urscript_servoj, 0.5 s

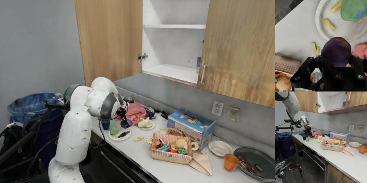R joints -7 18 42 -116 -42 131 90, 553 302 113, 30 -16 -94, 46 89 -1, 58. Camera -94 -522 834, 62 68 -39, 74 -68 0
servoj([-0.1137, 0.3114, 0.7398, -2.0220, -0.7353, 2.2892, 1.5622])
rq_move(88)

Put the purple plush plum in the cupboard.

servoj([-0.1314, 0.3181, 0.7573, -2.0129, -0.7145, 2.2842, 1.5302])
rq_move(203)
